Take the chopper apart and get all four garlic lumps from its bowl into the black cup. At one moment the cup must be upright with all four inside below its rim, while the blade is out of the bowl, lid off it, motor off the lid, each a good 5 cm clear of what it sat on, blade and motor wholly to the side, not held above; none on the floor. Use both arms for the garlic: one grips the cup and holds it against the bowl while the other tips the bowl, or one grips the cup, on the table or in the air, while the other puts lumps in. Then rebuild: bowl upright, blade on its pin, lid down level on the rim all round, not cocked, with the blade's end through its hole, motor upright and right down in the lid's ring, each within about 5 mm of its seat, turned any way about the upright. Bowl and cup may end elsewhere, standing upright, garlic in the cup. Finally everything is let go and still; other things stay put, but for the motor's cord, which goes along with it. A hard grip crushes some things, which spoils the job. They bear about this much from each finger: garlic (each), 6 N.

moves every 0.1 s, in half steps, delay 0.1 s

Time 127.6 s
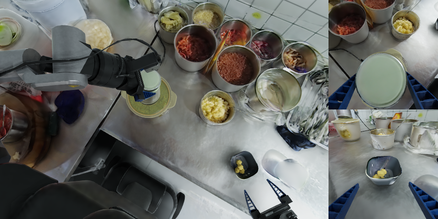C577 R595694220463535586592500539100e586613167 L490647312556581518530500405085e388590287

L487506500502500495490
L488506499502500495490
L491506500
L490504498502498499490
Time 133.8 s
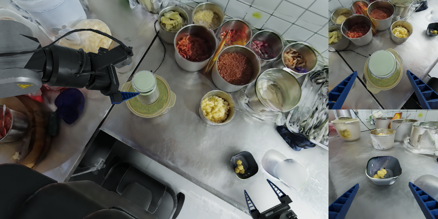C577 R595694220463535586592500539100e586613167 L478630308563575521531501405100e377561268

done
